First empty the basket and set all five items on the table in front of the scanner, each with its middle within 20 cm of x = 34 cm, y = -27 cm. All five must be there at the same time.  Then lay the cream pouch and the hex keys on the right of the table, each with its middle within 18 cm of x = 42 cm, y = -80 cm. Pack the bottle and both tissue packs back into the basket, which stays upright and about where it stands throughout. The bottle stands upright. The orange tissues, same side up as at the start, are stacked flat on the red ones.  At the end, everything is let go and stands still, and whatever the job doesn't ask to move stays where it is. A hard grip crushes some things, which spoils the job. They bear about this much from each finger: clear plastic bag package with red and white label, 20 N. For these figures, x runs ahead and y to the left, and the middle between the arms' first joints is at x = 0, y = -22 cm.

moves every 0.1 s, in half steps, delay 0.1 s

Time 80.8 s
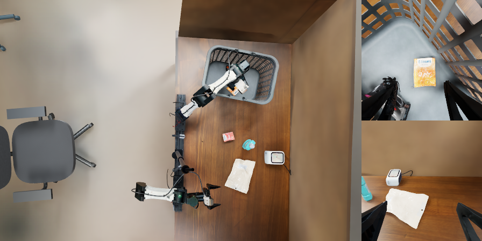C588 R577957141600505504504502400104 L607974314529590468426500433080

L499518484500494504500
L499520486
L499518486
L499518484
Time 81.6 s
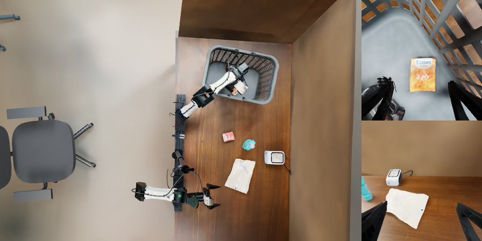C588 R577957141600505504504502400104 L607980314529591469428500431082

L501506486
L501504486
L501504486
L501502488
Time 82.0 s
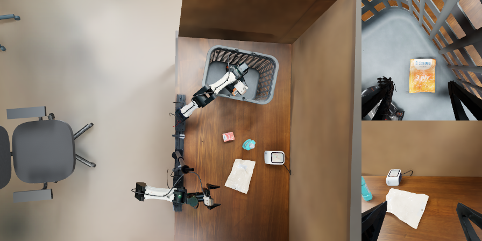C588 R577957141600505504504502400104 L607981313528591469428499431082

L500498494
L500496498
L500496500
hold
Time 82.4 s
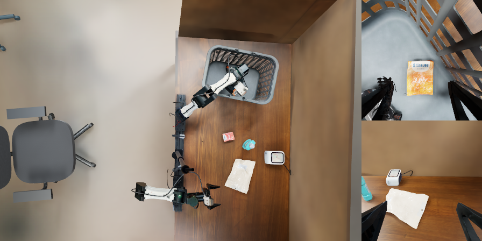C588 R577957141600505504504502400104 L607981312528591469428499431082

hold
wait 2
L502524500
L504544498500502500500
L500552494
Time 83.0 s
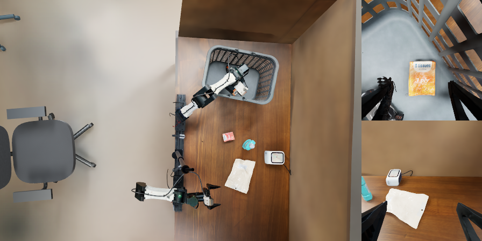C588 R577957141600505504504502400104 L608983313530591470428501431082

L498552494496504504500
L496552496496502504500
L496554498494502506500
L494554496492502508500
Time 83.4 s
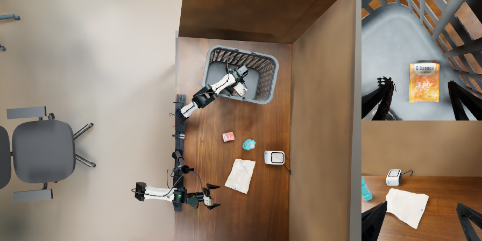C588 R577957141600505504504502400104 L609986312531590471428503431082

L494552496494502506500
L494548496494502506500
L492546494494502508500
L494548496494502506500
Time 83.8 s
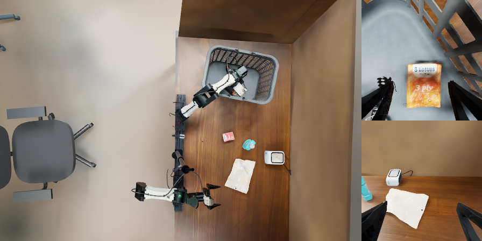C588 R577957141600505504504502400104 L609989313531590471428503431082

L492548496494502506500
L490544494492502508494
L492536494492502508494
L494532496494502506488
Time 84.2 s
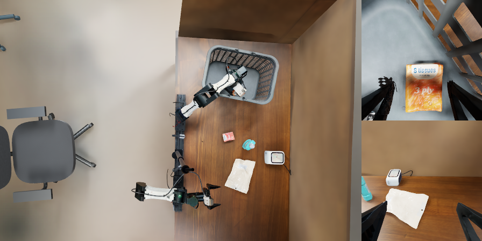C588 R577957141600505504504502400104 L608992312531590471427503431077

L494530496494502506488
L494530496494502506488
L494524498494502504488
L496512500496502502488
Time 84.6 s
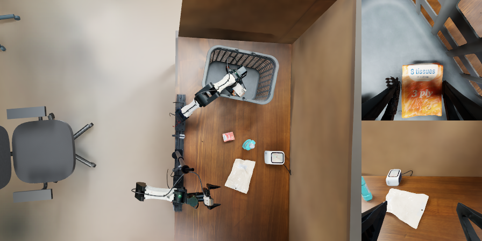C588 R577957141600505504504502400104 L608995312528591469427500432058

L500502500498500500488
L500502500498500500488
L500502500498500500488
L500500500500500500488
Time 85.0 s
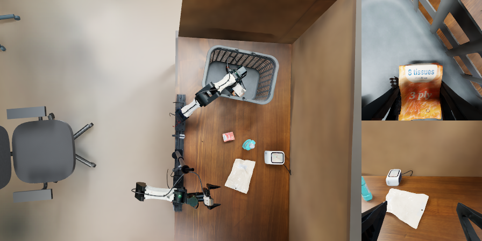C588 R577957141600505504504502400104 L608995312528591469426500432053

L502500500500500500494
L500500502500500500494
L500500502500498500494
L502500502500500500504
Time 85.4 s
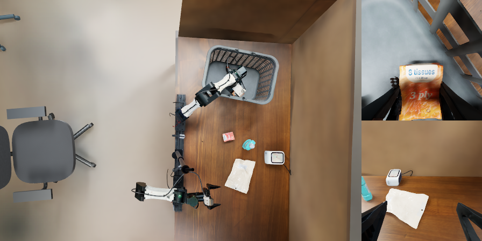C588 R577957141600505504504502400104 L608995312529590468426500432052

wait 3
L502476502
L502452502
L504404510502498496500
L511364524506496490500
L517334531509496480500
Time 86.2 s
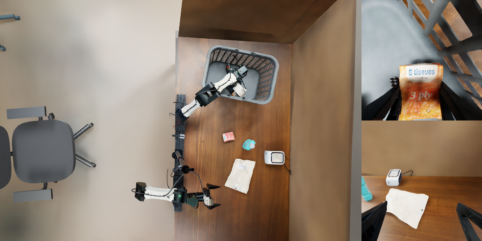C588 R577957141600505504504502400104 L606988310523590464427492433052

L516318537513494471500
L511358532513494471500
L507358520513496469500
L498350508511496471500
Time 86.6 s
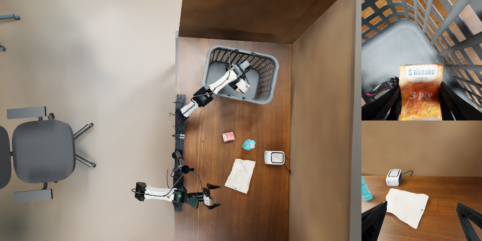C588 R577957141600505504504502400104 L608969315532589467428500430052

L496324502514496465500
L498354502517498467500
L494350494517498467500
L485350475515498469500
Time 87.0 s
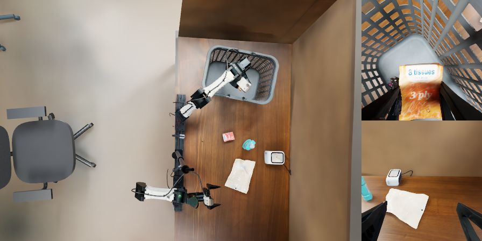C588 R577957141600505504504502400104 L609950315542586472429511430052

L482334463518498465500
L482364467517500469500
L480382449515502473500
L477408425509506482500
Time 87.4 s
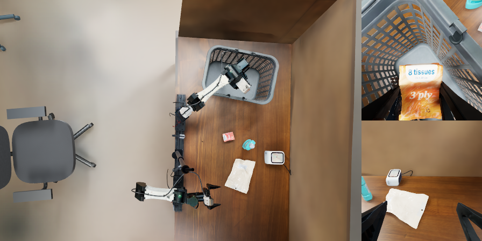C588 R577957141600505504504502400104 L607932312552582478432525431052

L472428407507510488500
L465438401508510490500
L459456402506510494500
L458478406504510500500
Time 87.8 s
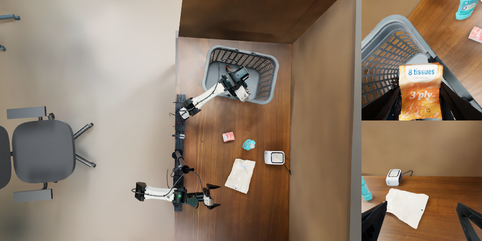C588 R577957141600505504504502400104 L604924297555580476428530438052

L458492410504510504500
L458498414506510506500
L458508418506512506500
L456516422506512506500
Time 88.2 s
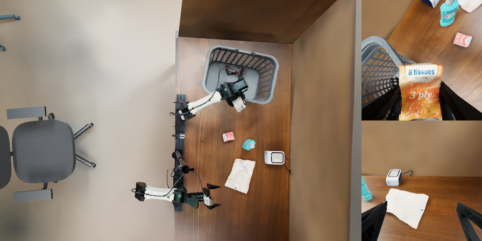C588 R577957141600505504504502400104 L601925284550582471422528444052

L459522426506512506500
L461528430504514506500
L461534432504514506500
L461536434504514504500
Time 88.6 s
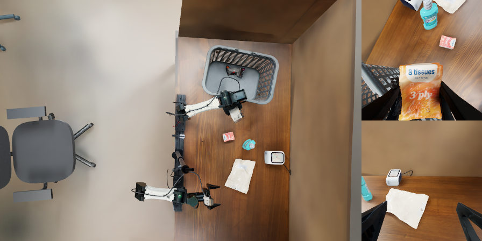C588 R577957141600505504504502400104 L595932270540585466414522455052

L461538436504514504500
L459540438504514504500
L461542440504514506500
L461544442504514506500
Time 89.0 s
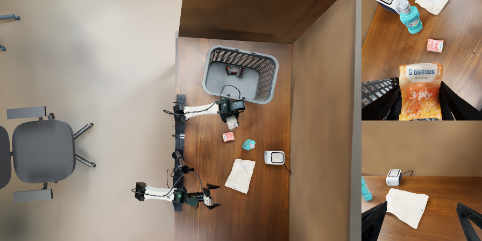C588 R577957141600505504504502400104 L591940258531587462408518465052

L463546444504514504500
L461546446504514504500
L461546446504514504500
L461548446502512504500
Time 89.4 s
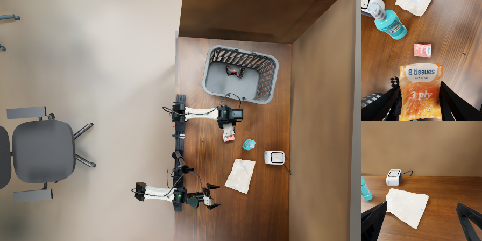C588 R577957141600505504504502400104 L587950247522589460404513476052

L462548448502512504500
L462550448502512506500
L462550448502514504500
L464552450502514504500
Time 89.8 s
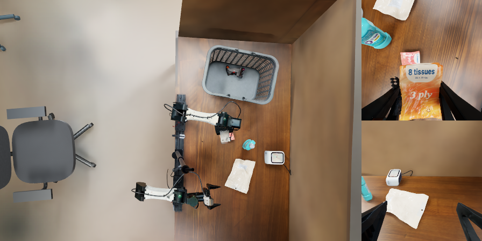C588 R577957141600505504504502400104 L582959237514590458401509486052

L464556452502512506500
L464558454502512506500
L464564454504512508500
L464568456504512508500
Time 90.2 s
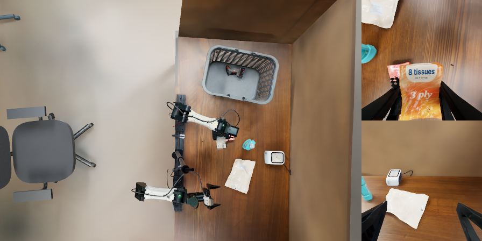C588 R577957141600505504504502400104 L578969228507590457400506496052

L464570458504510508500
L464570462504510508500
L466574467502508508500
L471574473502508506500
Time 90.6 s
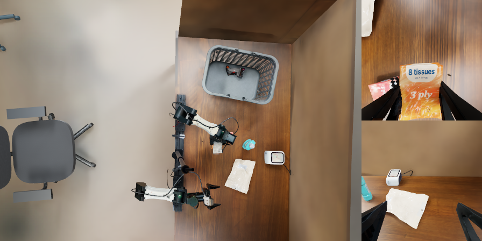C588 R577957141600505504504502400104 L574981219500590457400503505052

L471570477502506506500
L473550483502504506500
L480542493
L486538499
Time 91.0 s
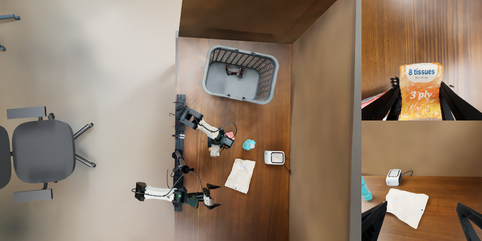C588 R577957141600505504504502400104 L572991216496591458400500508052

L486536501
L484532501
L486524501
L486522501
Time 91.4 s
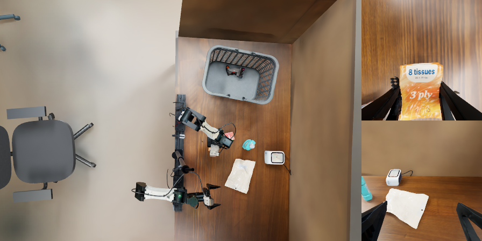C588 R577957141600505504504502400104 L572996216496591458400500508052

L486520501
L486518501
L488518503
L488516503
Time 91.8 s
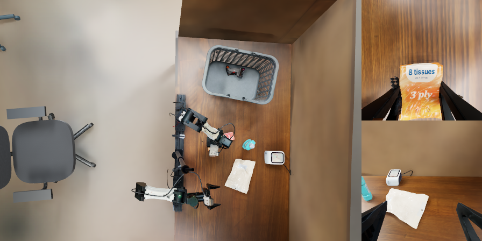C588 R577957141600505504504502400104 L571999215496591458400500508052

L488510503
L488504503
L490500500
L490500500
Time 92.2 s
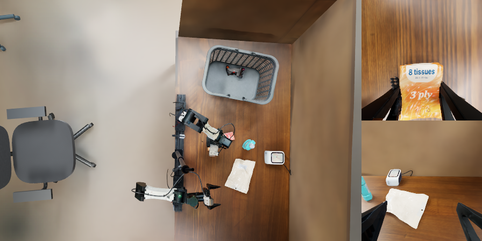C588 R577957141600505504504502400104 L571999216496591458400499508052

L490500500
L492498500
L498496500
L498494500
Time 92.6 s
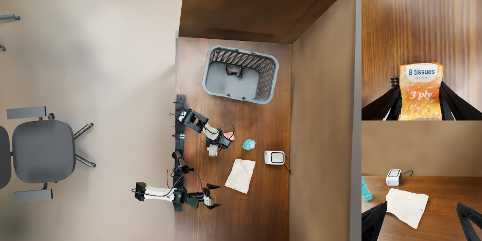C588 R577957141600505504504502400104 L570999216495591458400499508052

L500496500
L502496500
L502496500
L502496500
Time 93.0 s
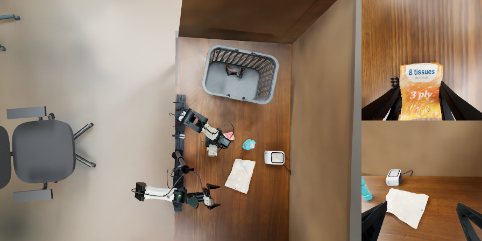C588 R577957141600505504504502400104 L569999216496591458400499508052

L502496500
L502500502
hold
hold
L502500502500502500528
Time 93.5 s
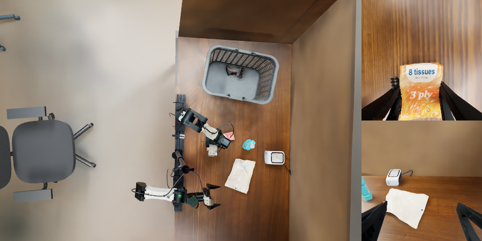C588 R577957141600505504504502400104 L570999216496591458400499508052

L502500502500502500528
L502500500500502500515
hold
hold
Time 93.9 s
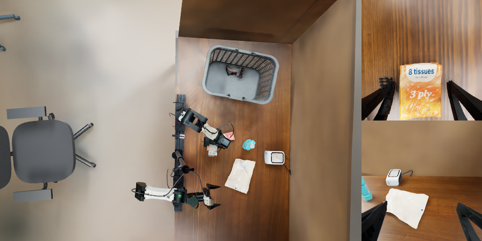C588 R577957141600505504504502400104 L570999216496591458400499508079

hold
L502470500
L502440500
L520392499498496494500
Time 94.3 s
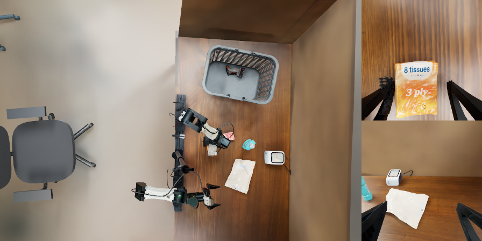C588 R577957141600505504504502400104 L567999217492591460400496509079

L538360496495492488500
L552350510495484488500
L561358527500476490500
L570370547502468492500
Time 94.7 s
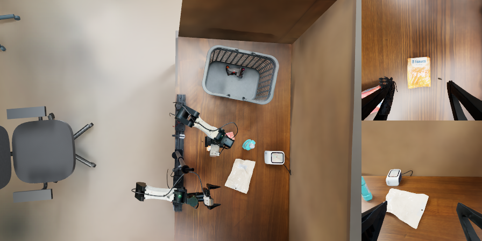C588 R577957141600505504504502400104 L570976220494592461400495504079

L575378557504464492500
L573390563504462492500
L571400565504462490500
L565416569504462492487
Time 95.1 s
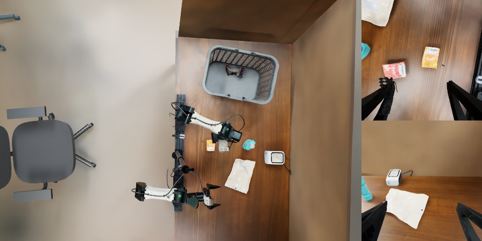C588 R577957141600505504504502400104 L580957230503593462401497485079

L563426573504460494487
L560438575504460494493
L558442577504460494500
L552446580502460494500
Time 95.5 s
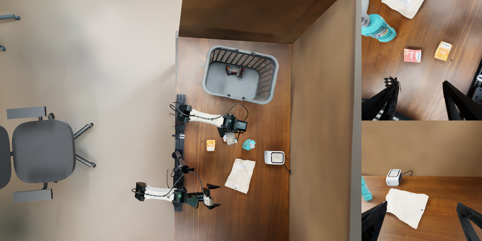C588 R577957141600505504504502400104 L588945242514593465406502466066

L550448580502460492500
L544456580502462492500
L540460578500462490500
L531472559500472494500
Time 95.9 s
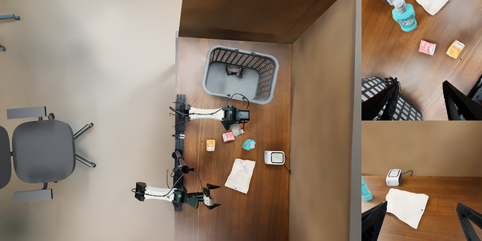C588 R577957141600505504504502400104 L594937255526592469415506448066

L527474559500472494500
L529472567500470494500
L532468581500464492500
L525478557500474494500
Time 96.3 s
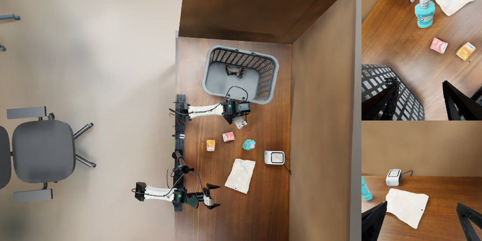C588 R577957141600505504504502400104 L597932266534590474424510436066

L521482559498474494500
L523480569498472494500
L526472585498468492500
L523480559498476494500
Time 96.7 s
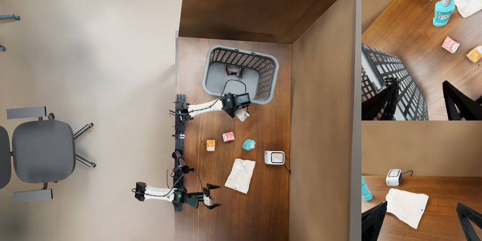C588 R577957141600505504504502400104 L600928277541589479434514426066

L519484559496476494500
L519484569494474494500
L524480585494468492500
L519486557494478494500
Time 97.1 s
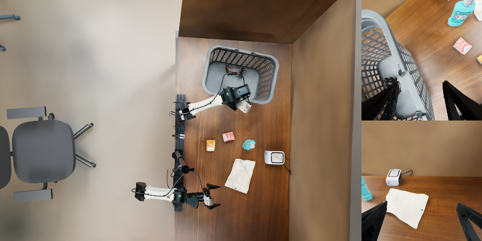C588 R577957141600505504504502400104 L601925288547587485445515418066

L519492555494480496500
L519492567494476494500
L520494585494472494500
L520508587494472496500
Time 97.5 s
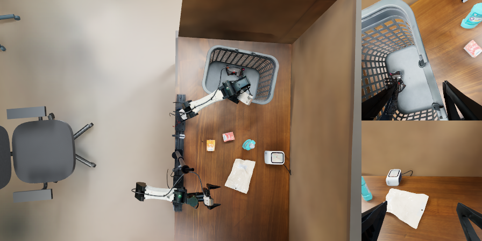C588 R577957141600505504504502400104 L603925299549586490455515412066

L522518585494474498500
L524526583494474498500
L522538581494476500500
L519548575494476502500
